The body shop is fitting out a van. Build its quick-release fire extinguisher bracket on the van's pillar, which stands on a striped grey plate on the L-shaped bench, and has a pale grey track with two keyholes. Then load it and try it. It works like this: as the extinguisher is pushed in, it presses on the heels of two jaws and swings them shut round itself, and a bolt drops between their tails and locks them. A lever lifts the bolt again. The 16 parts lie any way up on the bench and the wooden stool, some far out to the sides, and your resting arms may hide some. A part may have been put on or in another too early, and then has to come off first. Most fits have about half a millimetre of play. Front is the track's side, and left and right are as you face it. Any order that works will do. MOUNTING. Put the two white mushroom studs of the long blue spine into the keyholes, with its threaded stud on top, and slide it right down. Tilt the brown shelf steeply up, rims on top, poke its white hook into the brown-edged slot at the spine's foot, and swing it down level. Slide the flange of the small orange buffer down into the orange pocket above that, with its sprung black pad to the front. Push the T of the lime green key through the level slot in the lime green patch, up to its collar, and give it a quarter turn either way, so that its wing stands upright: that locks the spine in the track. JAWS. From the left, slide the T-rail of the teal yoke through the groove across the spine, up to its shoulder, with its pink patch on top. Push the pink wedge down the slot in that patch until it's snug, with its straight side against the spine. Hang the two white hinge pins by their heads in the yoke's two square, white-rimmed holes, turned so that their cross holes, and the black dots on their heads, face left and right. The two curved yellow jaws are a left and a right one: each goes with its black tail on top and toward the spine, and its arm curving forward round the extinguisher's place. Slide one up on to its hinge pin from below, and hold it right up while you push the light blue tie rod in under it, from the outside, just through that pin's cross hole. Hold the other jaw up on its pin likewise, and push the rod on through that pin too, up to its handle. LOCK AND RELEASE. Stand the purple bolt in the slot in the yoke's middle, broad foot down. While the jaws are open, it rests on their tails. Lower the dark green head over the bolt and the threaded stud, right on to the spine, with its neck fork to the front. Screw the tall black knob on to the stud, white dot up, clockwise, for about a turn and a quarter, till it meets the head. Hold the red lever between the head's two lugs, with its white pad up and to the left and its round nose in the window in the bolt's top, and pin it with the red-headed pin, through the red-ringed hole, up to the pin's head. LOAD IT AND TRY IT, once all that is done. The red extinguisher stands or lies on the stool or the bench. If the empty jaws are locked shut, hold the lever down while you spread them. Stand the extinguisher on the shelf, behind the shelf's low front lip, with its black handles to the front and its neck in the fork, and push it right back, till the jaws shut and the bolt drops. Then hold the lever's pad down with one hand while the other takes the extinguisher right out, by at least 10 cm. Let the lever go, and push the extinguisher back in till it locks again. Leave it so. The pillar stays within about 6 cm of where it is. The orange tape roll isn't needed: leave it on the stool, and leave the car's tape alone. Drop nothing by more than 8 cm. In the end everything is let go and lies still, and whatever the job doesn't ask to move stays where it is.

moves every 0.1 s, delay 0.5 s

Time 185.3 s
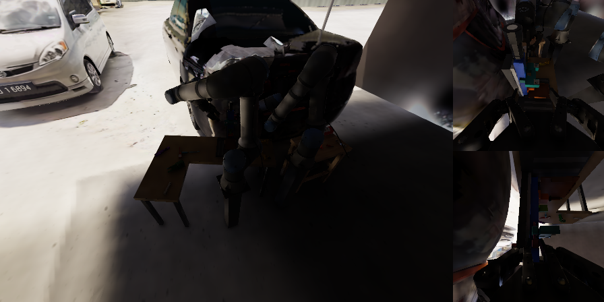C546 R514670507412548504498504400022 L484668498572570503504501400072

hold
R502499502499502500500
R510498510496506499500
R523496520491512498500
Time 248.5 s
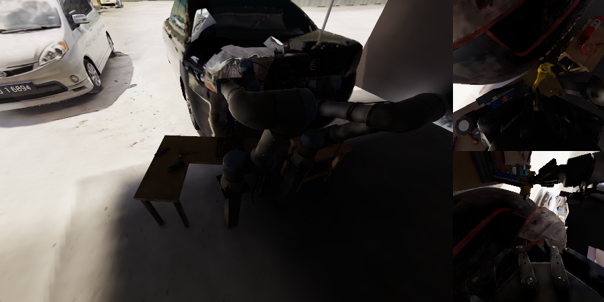C546 R585621521423532555456411489042 L534646503519594527587496451009

hold
hold
L488498503500496500492
L456493507500486501492
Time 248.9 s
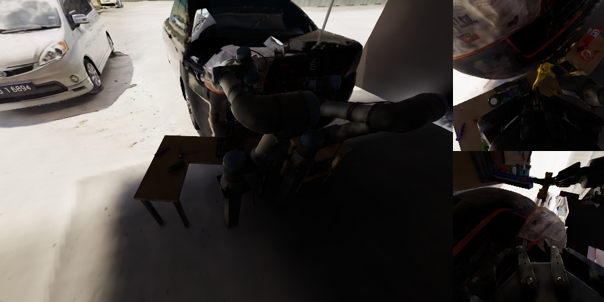C546 R585621521423532555456411489042 L530636503518594528590496456009

L415486509500473501492
L384481503500463501492
L377479492500461500492
L391482483500465500492
L426487484500476500492
L466494491500488500492
L492498498
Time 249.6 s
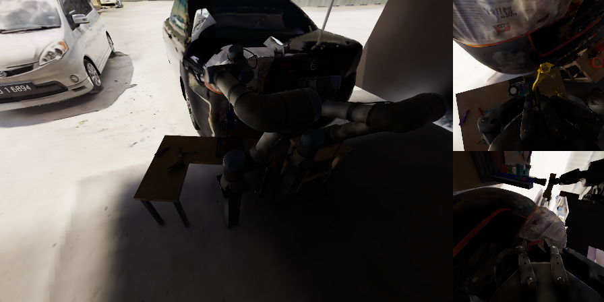C546 R585621521423532555456411489042 L511634505510595531597497476009

hold
hold
hold
L498503501
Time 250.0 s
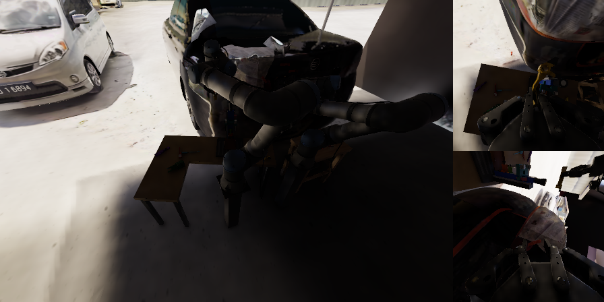C546 R585621521423532555456411489042 L476628500498595532599497515009

L493510506
L485522512500499500492
L477535518500498500492
L471546521499496500492
L467557523499496500492
L465566522500495500492
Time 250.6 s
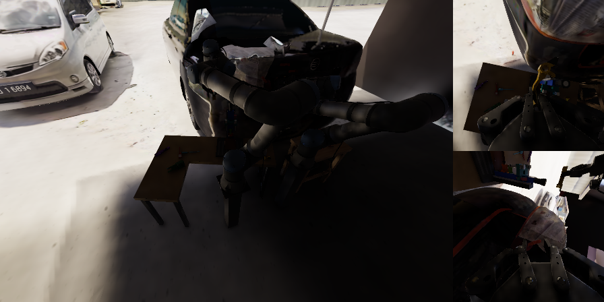C546 R585621521423532555456411489042 L474628500497595532599497516009

L465575519500495500492
L467581515500494500492
L471586509499494500492
L475587503500494500492
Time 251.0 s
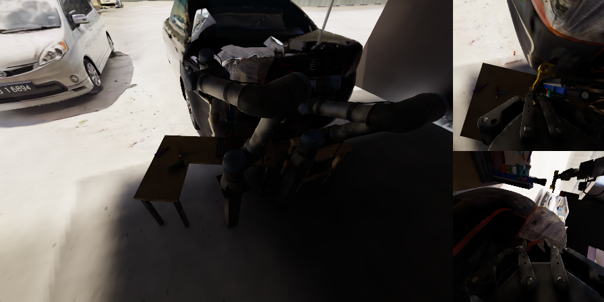C546 R585621521423532555456411489042 L466641507496595532598497519009

L481587497500494500492
L486584491500494500492
L492579486500494500492
L496573482500495500492
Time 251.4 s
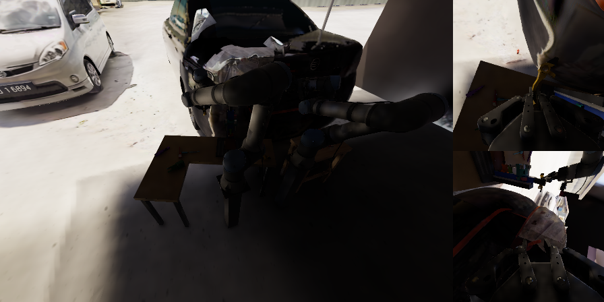C546 R585621521423532555456411489042 L454668514494595532597498526009

L501566479500495499492
L505558478499495499492
L507548478500495500492
L508539480500496500492
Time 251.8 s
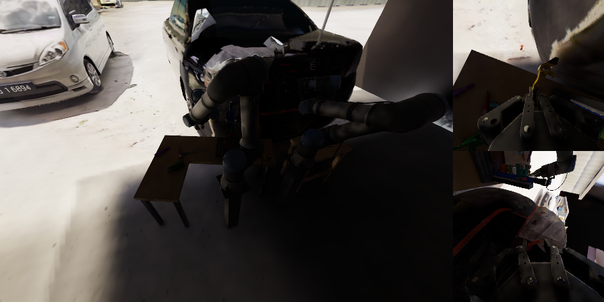C546 R585621521423532555456411489042 L447699512491595531594498533009

L507530482
L506522487500498500492
L504513491
L502506496
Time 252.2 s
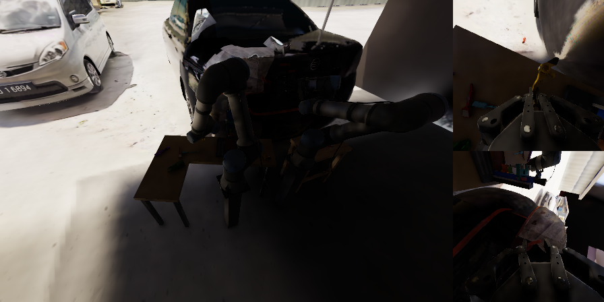C546 R585621521423532555456411489042 L448722505490595530592497539009

L501501499
L500501500
hold
hold
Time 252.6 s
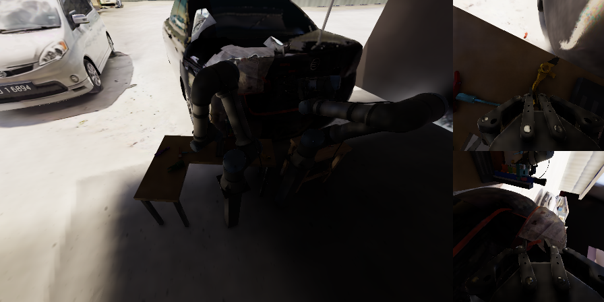C546 R585621521423532555456411489042 L450733499488595530591498542009

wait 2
L500501500499499499492
L500502499
hold
L500501500
L500502500499500499492
L500502500
L500502499
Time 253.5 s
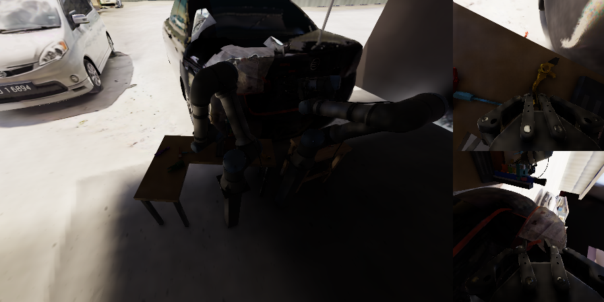C546 R585621521423532555456411489042 L451734499489595530590497543009

L500502500
hold
L500502500
L500500500
hold
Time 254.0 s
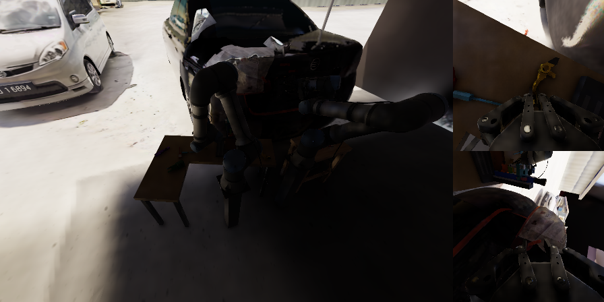C546 R585621521423532555456411489042 L451735498490595529590497543009

hold
hold
L500500500500500500526
L500500500500500500526
